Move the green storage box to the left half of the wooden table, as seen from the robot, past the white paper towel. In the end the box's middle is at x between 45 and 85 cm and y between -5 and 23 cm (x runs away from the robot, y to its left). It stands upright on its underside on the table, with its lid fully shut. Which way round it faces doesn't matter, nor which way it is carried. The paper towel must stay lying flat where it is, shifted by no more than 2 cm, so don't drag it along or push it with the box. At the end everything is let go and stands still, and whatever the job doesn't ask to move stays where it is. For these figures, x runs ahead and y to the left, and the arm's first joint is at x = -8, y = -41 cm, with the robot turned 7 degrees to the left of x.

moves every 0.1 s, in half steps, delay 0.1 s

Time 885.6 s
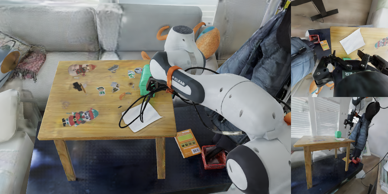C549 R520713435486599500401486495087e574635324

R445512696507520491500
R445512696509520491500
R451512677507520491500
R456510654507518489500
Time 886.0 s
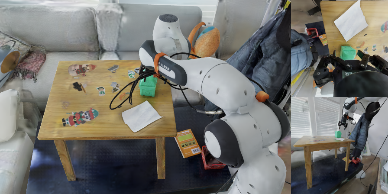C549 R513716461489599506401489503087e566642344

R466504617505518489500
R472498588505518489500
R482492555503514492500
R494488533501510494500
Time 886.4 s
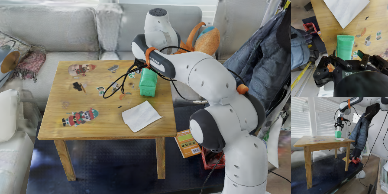C549 R508718474493599509401492510087e561650357

R500486518501506494500
R505486511501506494500
R507490507501504494500
R507492505499504494500
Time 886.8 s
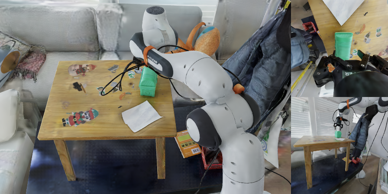C549 R508717476493599509401492511087e560653359

R504494503
R502498504
hold
hold
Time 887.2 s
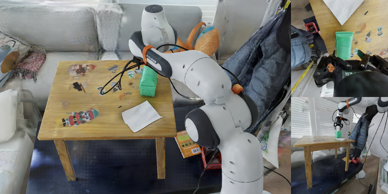C549 R508716477495599509401494513087e559653360

hold
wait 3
R502518498498500498500
R504538498494500497500
R506552497492500497500
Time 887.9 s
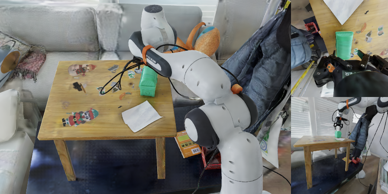C549 R508718477496600508401495513087e559654361

R506558499490500497500
R504550500492500497500
R502536500494498499500
R500518502
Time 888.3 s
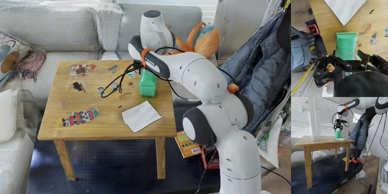C549 R509726476498600504401498513087e558656363

R500506502
hold
hold
hold
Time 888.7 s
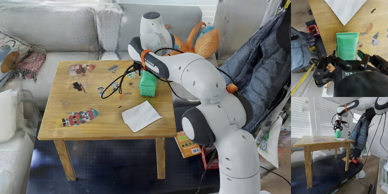C549 R509727476498600503401498513087e558657363

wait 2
R500506500
R500510500
R500518500498498500500
R500524498496498499500
R500528498
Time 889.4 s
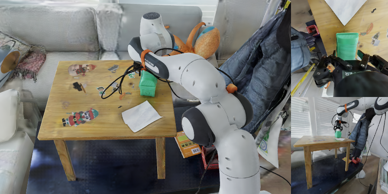C549 R509729476499600502401498513087e557658364

R500532498496498499500
R500530498
R500528498496498499500
R500524498
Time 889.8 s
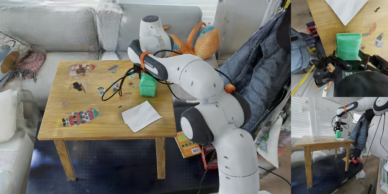C549 R509733476500600500401500513087e557659365

R500520500
R500510500498498500460
R498500500500498500460
R498496502500498500460
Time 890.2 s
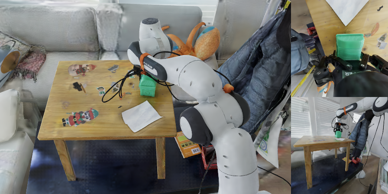C549 R509735476500600499401500513077e557660366

R498496500500498500460
R498498500500498500460
R498498502502498500460
hold
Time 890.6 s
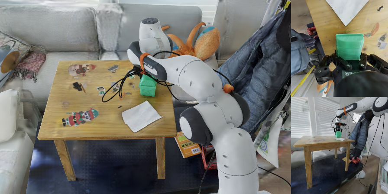C549 R509735476500600498401500513077e557660366

R498496502
R498496502
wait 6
R500478502504500503490
R499458504506500503490
R499432504511500505490
R498414502513500506490
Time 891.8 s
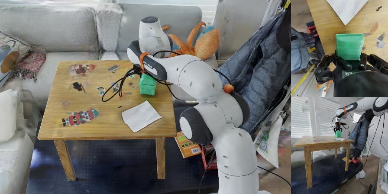C549 R509731477500600501401499512077e557659365

R482414488511500507490
R467420474511500507490
R429448446507500505490
R398472422
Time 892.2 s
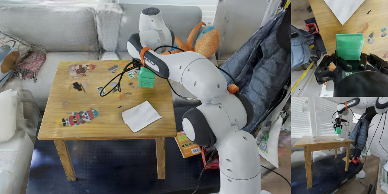C549 R505718476497600508401496510077e557655361

R373494401499504504490
R362506390499506504490
R363508388499506504490
R368508391498506502490
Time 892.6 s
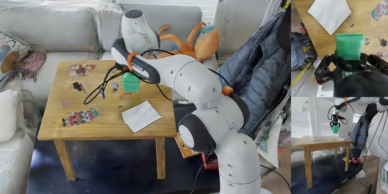C549 R484717462495600507401494509077e552653356

R372506393498506502490
R372504395498508502490
R373514397498508502490
R371524399496508500490
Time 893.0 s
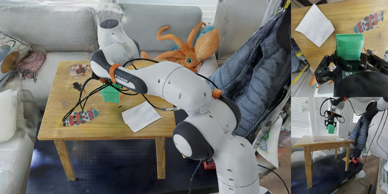C549 R463717446494600506401493509077e546653352

R393554418494508497490
R414580438491508493490
R448588468489508491490
R472582489489508491490
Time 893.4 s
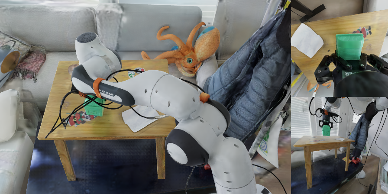C549 R448726434496600503400496509077e541656350

R490562501491508493490
R498544502493508495490
R500526500496508497490
R502516498496508497490
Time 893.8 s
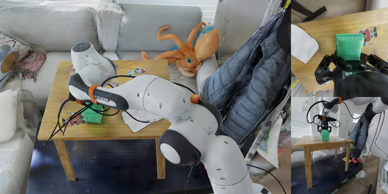C549 R447734434499600501400499509077e537660353

R500508498496508499490
R500506498496506499490
R500506496496506499490
R501506496496506499490
R501506496496506499490
R501506496496506499490
R501504496496506499490
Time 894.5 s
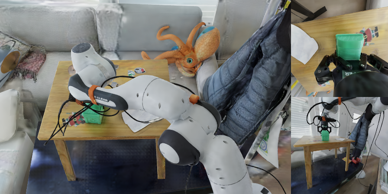C549 R447735434500600500401500510077e537661353

R500504496
R500504496
R498504496
R498502498
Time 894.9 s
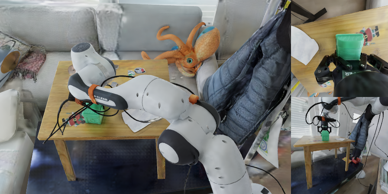C549 R448735434500600499401500512077e537661354

hold
hold
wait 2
R500500498500500500514
R500500500500500500511
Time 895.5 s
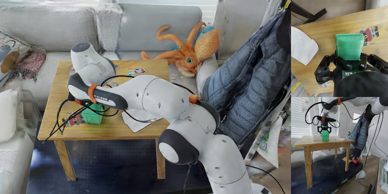C549 R447735434500600499401500512077e536661354

R500496500502500502511
R500494500502500502507
R500474502504500503500
R499456504507500505500
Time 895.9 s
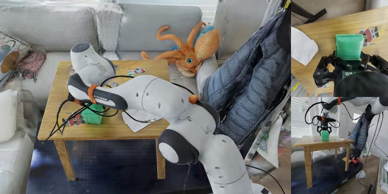C549 R447735433500600498401500512088e537661354

R499428506509500509500
R501404508511500511500
R503398506511500511500
R506402501511500511500
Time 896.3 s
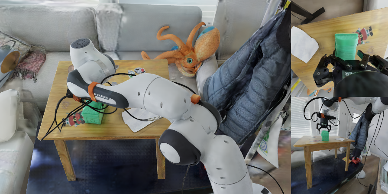C549 R445726435496600503401496512088e538659353

R508426499507500507500
R510448497505500505500
R511470495
R511484495
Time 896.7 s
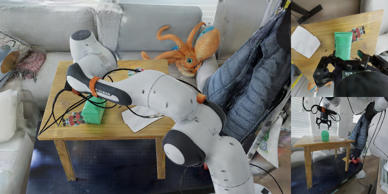C549 R445717435493600506401492512088e539657351

R511488495
R511490495
R511490495
R511490495
R511490495
R509492495
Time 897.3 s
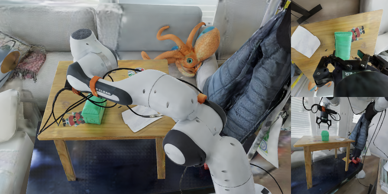C549 R446716435493600506401492512088e540656350

R507496493
R503500496
R500502496
R498504500
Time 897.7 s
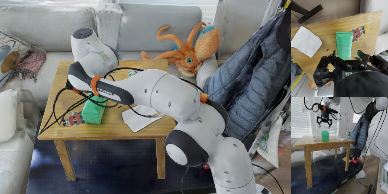C549 R447716434493600506401492512088e541655349

R496502502
R497502504
R495500505
R495500505
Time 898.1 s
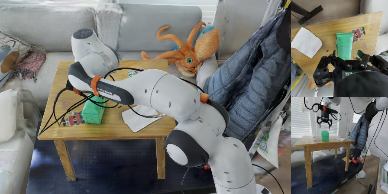C549 R447716434493600506401492512088e541655349

R495500505
R497500504
R497500504
hold
hold
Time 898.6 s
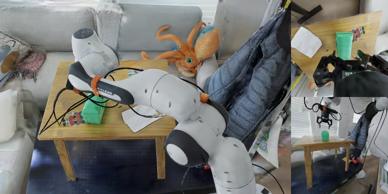C549 R447716434492600506401492512088e541655349

hold
hold
hold
hold
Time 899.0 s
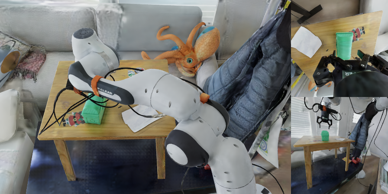C549 R447716434492600506401492512088e541655349

hold
hold
hold
hold
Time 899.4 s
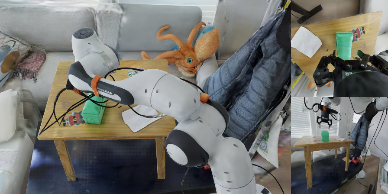C549 R447716434492600506401492512088e541655349

hold
hold
hold
hold
